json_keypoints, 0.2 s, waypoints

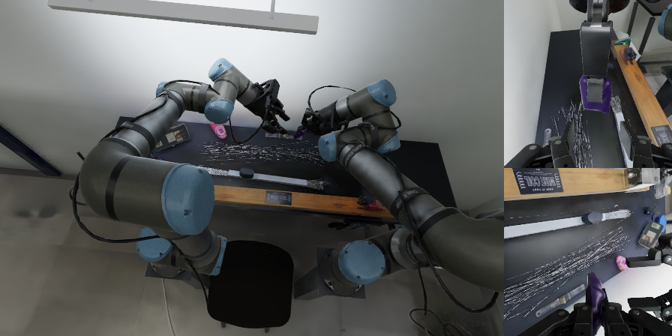R 432 -122 247, 12 60 -79, 18 77 61, 10. L 438 -62 255, -8 -74 -67, -99 12 -1, 57. Camera -176 13 1028, 48 3 -87, 9 -100 2
{"right": {"points": [416.6, -194.3, 341.4, 428.9, -133.9, 237.5, 434.1, -110.9, 255.7]}, "left": {"points": [447.9, 26.6, 335.1, 400.0, -57.4, 254.2, 476.7, -66.5, 255.1]}}

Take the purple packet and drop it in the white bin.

{"right": {"points": [401.9, -205.6, 375.7, 417.4, -152.1, 268.9, 422.9, -136.1, 279.6]}, "left": {"points": [431.0, 57.3, 342.0, 398.8, -42.6, 275.8, 461.6, -43.9, 277.0]}}
